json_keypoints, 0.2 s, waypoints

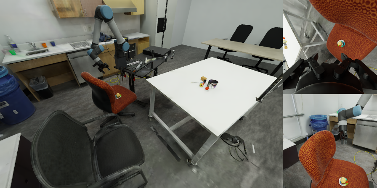R 305 -313 898, 38 40 -83, -55 -63 -55, 85. Camera 1599 -573 1545, -66 40 -63, 52 86 0
{"arm": {"points": [259.7, -360.9, 998.5, 334.0, -280.0, 927.2, 276.2, -345.8, 869.5]}}

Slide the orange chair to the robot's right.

{"arm": {"points": [307.5, -397.4, 1111.2, 351.3, -309.7, 1024.3, 311.4, -396.2, 980.2]}}
